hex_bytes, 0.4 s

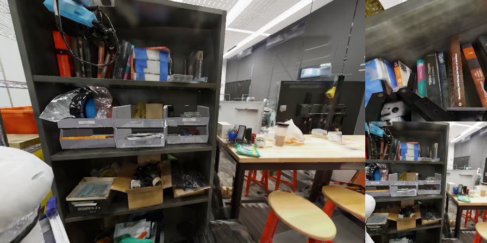R -374 -215 588, -25 66 71, -93 -36 1, 88. Camera 291, 0 20 98, 100 0 0

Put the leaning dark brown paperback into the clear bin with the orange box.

6FA8D482775276B78C001
